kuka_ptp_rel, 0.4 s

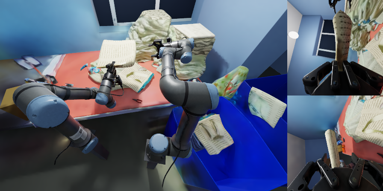R joints -88 -106 -79 -74 164 10, 612 -157 494, 1 96 -28, 0 -28 -96, 87. L joints -114 -90 -136 59 115 88, 437 87 467, 98 2 19, 20 -11 -97, 14. Camera -233 -245 980, 62 10 -78, 16 -99 0

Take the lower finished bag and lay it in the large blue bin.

R: PTP_REL {A1 3.88, A2 0.85, A3 -0.56, A4 2.76, A5 1.68, A6 3.34}
R: GRIP(87.1)
L: GRIP(0.3)
